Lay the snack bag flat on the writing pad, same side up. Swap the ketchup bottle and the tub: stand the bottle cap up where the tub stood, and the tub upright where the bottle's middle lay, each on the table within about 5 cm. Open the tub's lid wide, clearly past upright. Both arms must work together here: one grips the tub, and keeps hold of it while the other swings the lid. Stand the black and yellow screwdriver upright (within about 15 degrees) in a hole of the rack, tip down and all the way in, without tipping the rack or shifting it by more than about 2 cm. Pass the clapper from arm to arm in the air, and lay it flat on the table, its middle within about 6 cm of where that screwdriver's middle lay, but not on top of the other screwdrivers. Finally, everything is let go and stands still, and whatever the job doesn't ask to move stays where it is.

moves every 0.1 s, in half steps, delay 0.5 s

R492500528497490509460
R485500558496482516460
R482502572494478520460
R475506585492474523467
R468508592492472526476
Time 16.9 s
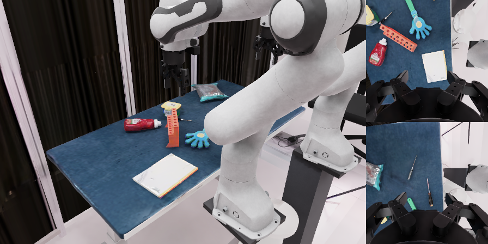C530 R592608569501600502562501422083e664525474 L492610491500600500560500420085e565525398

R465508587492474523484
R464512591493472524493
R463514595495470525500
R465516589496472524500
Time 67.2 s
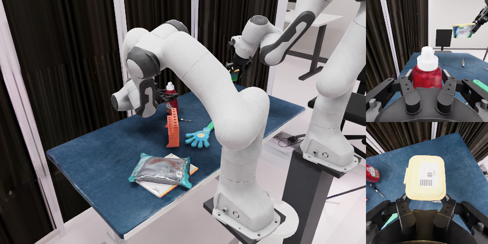C530 R560633591482589543591499540065e645517505 L486654591572517568569500427062e481563469

L499500496
L499500496
hold
hold
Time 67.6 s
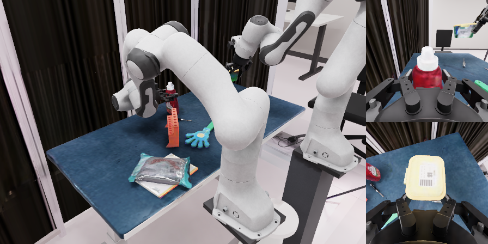C530 R560633591482589543591499540065e645517505 L486654591572517567568500427062e481564469

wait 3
L503500497
L503502497
L503502497
L503502497
L503502497
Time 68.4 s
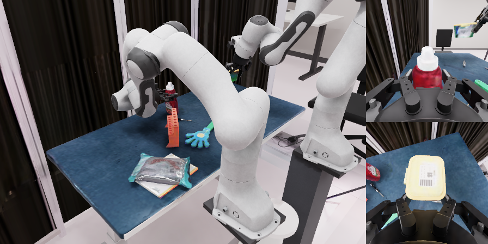C530 R560633590482589543591499541065e645517505 L486654591572518567568500427062e482564469

hold
hold
hold
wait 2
L499498499500500497524
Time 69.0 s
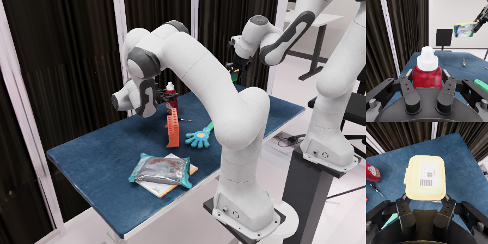C530 R560633590482589543591499541065e645517505 L486654591572518567568500427062e482563469

L499498499500500497524
L499500499500500497524
L499500499501502499517
L501504499500502500509
L503506497
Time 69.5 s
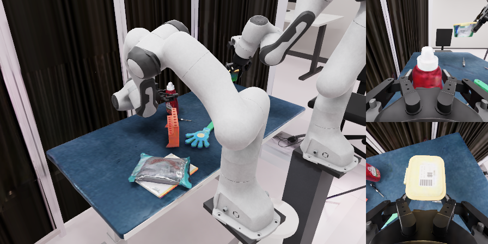C530 R560633590482589543591499541065e645517505 L486654591572518567568500427062e482563469

L503506497
L503506497
L503506497
L500506497
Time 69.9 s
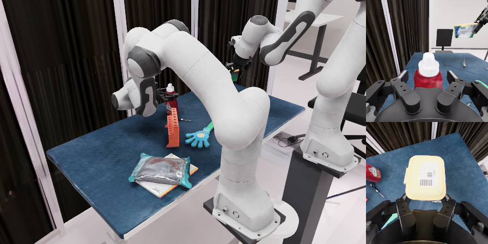C530 R560633591482589543591499540065e645517505 L486654591571518568569500427085e482563469

L500504497
L499504499
L479502479
L456498459
L453496459
R480478492500490500490 L447482457
R460456486499480499490 L452470458
R443436481494472497490 L453460457
R455440483496476496490 L466462466
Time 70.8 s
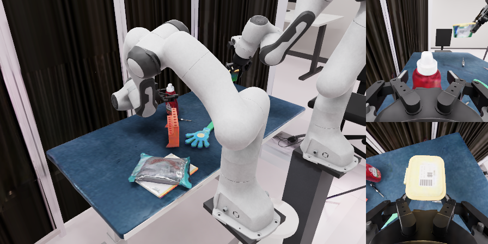C530 R560633591482589543591500540065e645517505 L485654589572518567568500427085e481563468

R450448479497474494490 L476446468493500504500
R445458474496472493490 L487430468489498506500
R433464468494468492490 L493416465484498507500
R446474475496474493490 L498426467487498507500
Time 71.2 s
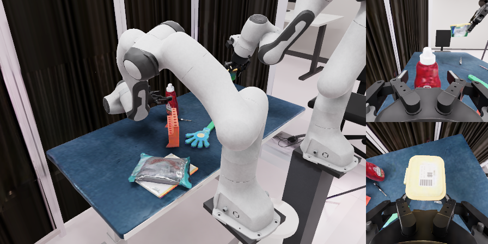C530 R555630589478589541589501546065e646517506 L477653582572517567568500427085e479562464

R439480476496474493490 L501424462483496509500
R432488478496474493490 L505424458479496510500
R421492475496470493490 L507420450477494511500
R432496481496476493490 L508434458480494511500
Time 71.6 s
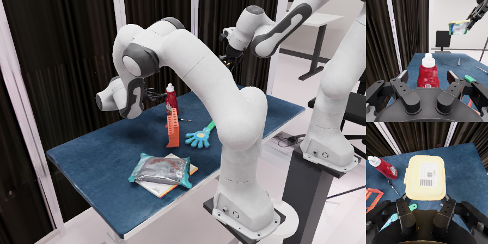C530 R546622586473589537582501558065e648517506 L472645579572519567569498427085e481557461

R428500479497476492490 L507444445479492513500
R425500479497474492490 L507454433475490514500
R414500477497472494490 L505460424470488516500
R429500481497476494490 L502468435475490514500
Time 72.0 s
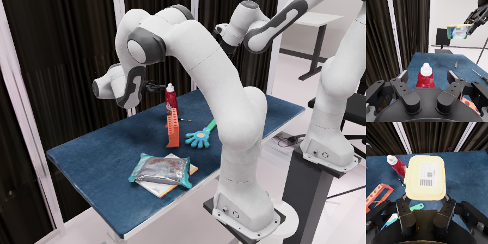C530 R536618581468589532574502568065e646517508 L471634575570526566569495428085e487547457

R425502479497476494490 L502476432473488516500
R421504478499474496490 L501484428472486517500
R412504475499472496490 L501490419469484520500
R426506481499478496490 L501492434476486519500
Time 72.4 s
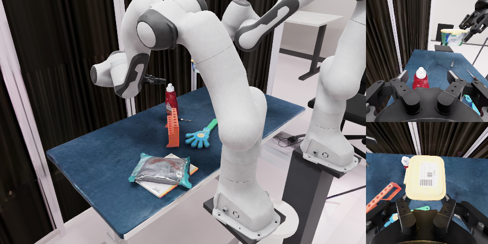C530 R525617577465590528565502576065e640517510 L472626567568535565571491430085e495537453

R422508479499476496490 L501492428476484519500
R418512478500474497490 L499496424476484519500
R406512472500472497490 L499500415472482520500
R422512477499476499490 L499500429478484517500
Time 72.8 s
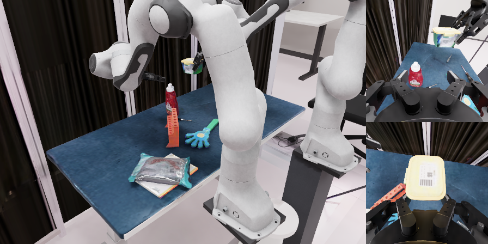C530 R514616574462589524556502583065e633518511 L471623558564546562574486434085e504530449

R416518474499476499490 L499500426478484520500
R414524471500474500490 L498502422478482520500
R405526468500472500490 L498504414473482521500
R419524474500478500490 L498502428479484519500
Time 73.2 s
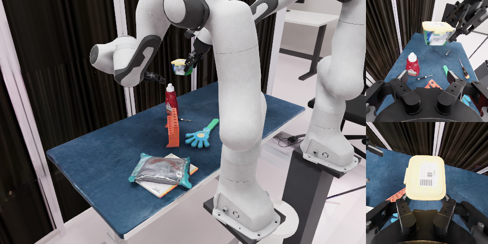C530 R503616570460589520547501588065e625519511 L471622548557557559578483440085e513524445

R418534475500478500490 L498500425480482520500
R416542477500476503490 L498502422479482521500
R409548475500474503490 L497504412478480523500
R425542482500478503490 L497502429482482519500
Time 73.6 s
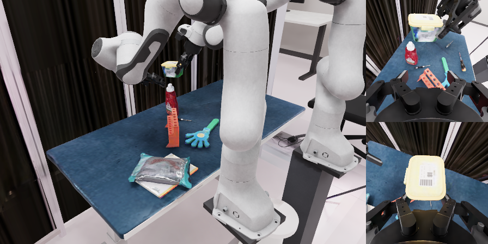C530 R492618566457589516536501593065e616521511 L471623538550567555583482447085e522521441

R428552485501480504490 L497500426482482521500
R429562486500480506490 L497500424480480523500
R426572484500480506490 L495502414479480524500
R439560488499484504490 L497500429483482520500
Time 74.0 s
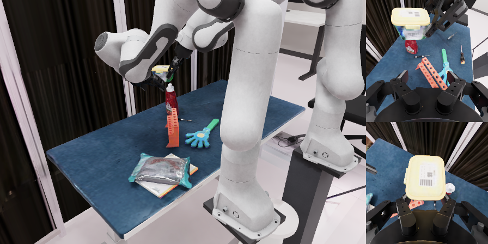C530 R482622562455589512526500596065e608525512 L471623527542575551587482454085e532518438

R443570489499486504490 L497498429483482520500
R448576490497486506490 L494498427483480523500
R449586489499486507490 L492500419480478526500
R459572493497488506490 L495498434485482521500
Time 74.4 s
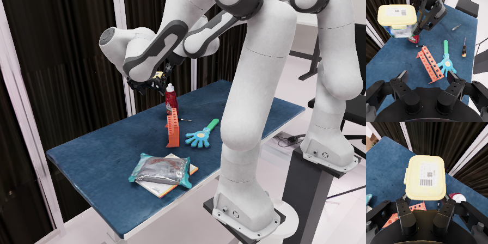C530 R473629559453588509518499598065e599530513 L470624517533582546591484462085e541517434

R460578492499490504490 L497496455490486518500
R460582492497490506490 L497496477494492514500
R457588489497490506490 L494498489497494511500
R463574492497490506490 L494500494497496509500
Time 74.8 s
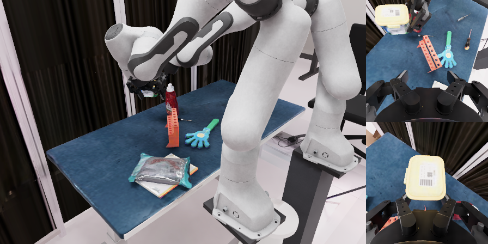C530 R467640557452587507512499599065e592535515 L470624507524588540595487470085e550517432

R465578493497492506490 L493502496499496507500
R462582493497492506490 L491502497499496507500
R462584493497492506490 L494502497499498507500
R467568493497492506490
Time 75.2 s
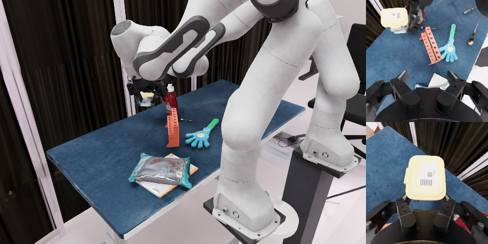C530 R463651556451587506507498600065e585542519 L470624502519591538596490474085e556518430

R472562495497494506490
R476554496496496504490
R479548499496496504490
R482540499496496504490
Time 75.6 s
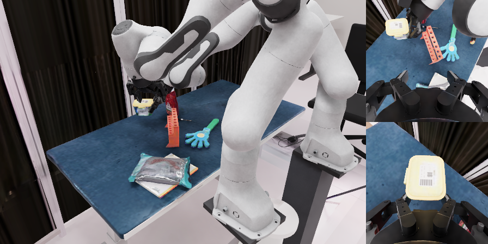C530 R460663555450586504504497600065e580549522 L469624502517591538597492476085e557518430

R484536499496496504490
R484530499496498504490
R486526497
R487524496
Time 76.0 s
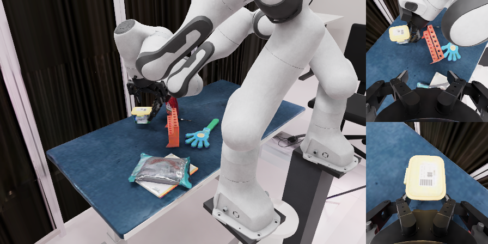C530 R458671554450586504502497600065e576555524 L469624501515592537597494476085e558518430

R487524496
R489524497
R490522499
R490516499
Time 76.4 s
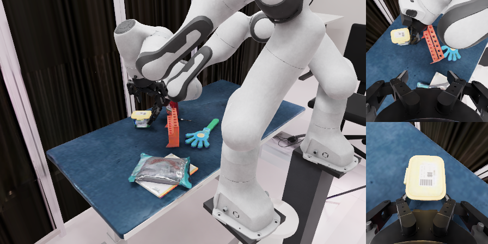C530 R458676555449586503502498600065e575558526 L469624501515592537597494476085e559518430

R490510499
R489506497
R490504496
R491504497
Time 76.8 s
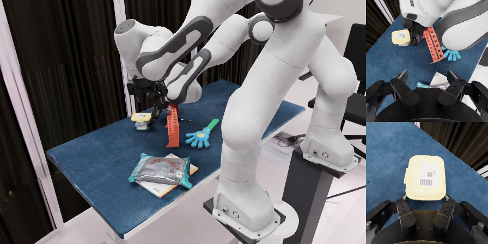C530 R457679555449586503503498600065e574560526 L469624501515592537597494476085e559518430

R496504499
hold
hold
hold
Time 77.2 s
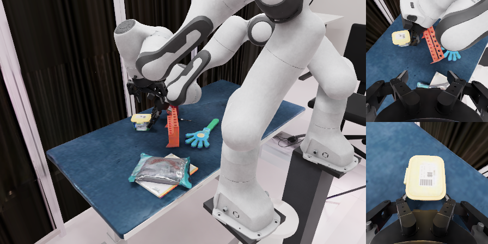C530 R457679554449586502502498600065e573561527 L469624501515592537597494476085e559518430

hold
hold
hold
hold
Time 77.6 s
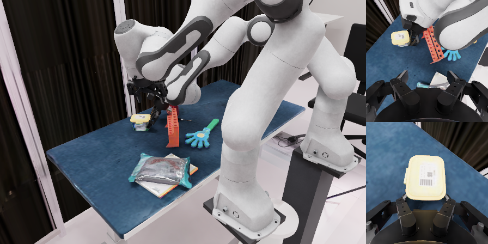C530 R456680555448585501501499600065e573562529 L469624501515592537597494476085e558518430

L483498526491498489460
L466500548481498476460
L455514568474496466460
L445530581473496462460
L451536570480496466460
L454552564480496466460
